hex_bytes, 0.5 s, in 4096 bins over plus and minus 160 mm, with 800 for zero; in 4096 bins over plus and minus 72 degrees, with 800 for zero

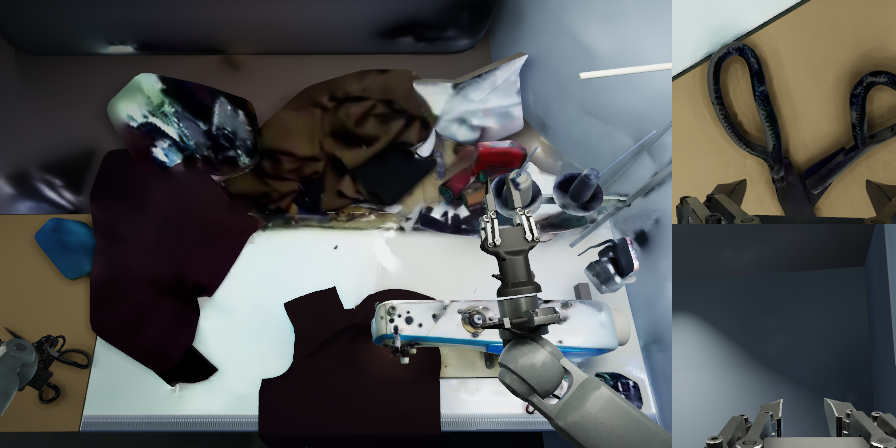R 272 741 403, -13 -24 96, 99 0 14, 32. L -726 1272 189, -27 95 16, -47 2 -88, 89. Camera 1297, 0 91 40, 100 0 0

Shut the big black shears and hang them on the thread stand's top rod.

800800800800800800A5B8397FC8AA800800800000
